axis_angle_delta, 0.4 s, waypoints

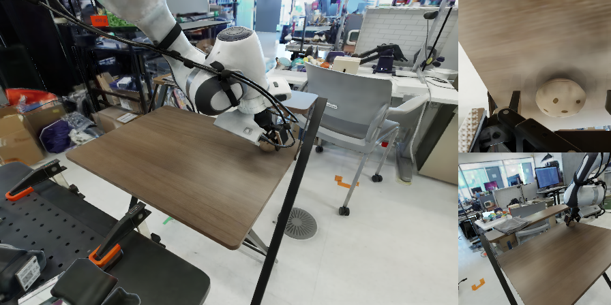R 770 -165 26, 39 -7 -92, 18 98 0, 88. Camera 229 -383 393, 69 45 -57, 53 -85 -2

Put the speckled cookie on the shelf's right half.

position: 0.9 -0.3 -0.6; rotation: 0.63 -0.74 0.23 0.4; gripper: 4.9
